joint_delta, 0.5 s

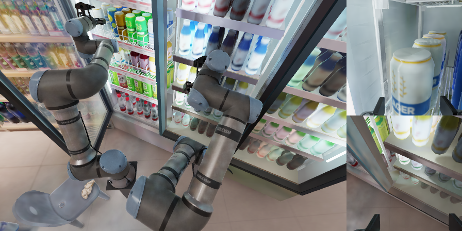R joints 59 -145 114 -83 -74 -28, 263 -170 1104, 48 3 -88, 1 -100 -3, 88. L joints 95 -67 75 -174 -99 2, 827 414 1215, 97 -7 -25, -8 -100 0, 75. Camera -332 0 1666, 62 -6 -78, -5 -100 3

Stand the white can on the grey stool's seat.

L496550427524499501502
